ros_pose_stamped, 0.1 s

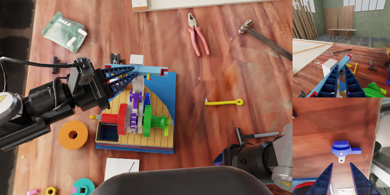R 174 -215 50, 2 27 -96, -99 15 2, 38. L 402 11 265, 37 -93 -3, -93 -37 -1, 13. Camera 134 -7 775, 37 -3 -93, -7 -100 0
right_pose: {position: {x: 0.1743, y: -0.2149, z: 0.0497}, orientation: {x: -0.646, y: 0.751, z: 0.095, w: 0.098}}
right_gripper: {position: 0.0380}
left_pose: {position: {x: 0.4020, y: 0.0107, z: 0.2655}, orientation: {x: 0.592, y: -0.405, z: 0.579, w: 0.388}}
left_gripper: {position: 0.0129}

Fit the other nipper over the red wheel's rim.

right_pose: {position: {x: 0.1739, y: -0.2114, z: 0.0396}, orientation: {x: -0.647, y: 0.748, z: 0.103, w: 0.100}}
right_gripper: {position: 0.0390}
left_pose: {position: {x: 0.4010, y: 0.0104, z: 0.2662}, orientation: {x: 0.592, y: -0.404, z: 0.579, w: 0.388}}
left_gripper: {position: 0.0130}
